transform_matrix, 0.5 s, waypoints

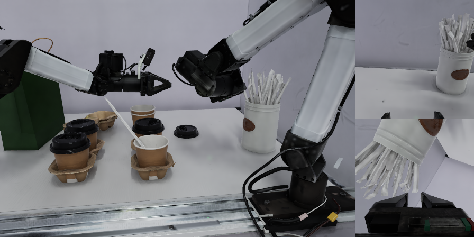R 305 -355 204, 71 -68 -16, 55 68 -48, 20. L 427 -158 194, 7 -100 -5, -100 -8 1, 36. Camera -395 -84 339, 94 -13 -31, -13 -99 0
right matrix: -0.436 0.547 0.715 0.305 -0.258 0.685 -0.682 -0.355 -0.862 -0.482 -0.157 0.204; gripper: 0.020
left matrix: 0.011 -0.997 0.075 0.427 -0.049 -0.075 -0.996 -0.158 0.999 0.007 -0.050 0.194; gripper: 0.036

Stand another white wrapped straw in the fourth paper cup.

right matrix: -0.421 0.549 0.723 0.321 -0.265 0.687 -0.676 -0.364 -0.868 -0.476 -0.144 0.201
left matrix: 0.009 -0.997 0.075 0.427 -0.048 -0.076 -0.996 -0.158 0.999 0.005 -0.048 0.194
